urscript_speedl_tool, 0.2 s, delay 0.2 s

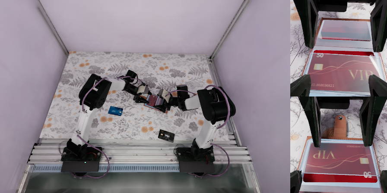R 114 825 437, -81 50 29, 32 -4 95, 88. L 58 829 459, 87 43 -24, -27 0 -96, 66. Camera 850, 4 87 49, 100 -4 0

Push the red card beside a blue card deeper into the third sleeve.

speedl(in_tool([-0.002, 0.000, 0.003, 0.00, 0.00, 0.00]), a=5) # right
rq_move(14) # right
speedl(in_tool([0.000, 0.000, 0.000, -0.01, 0.00, 0.01]), a=5) # left
rq_move(77) # left
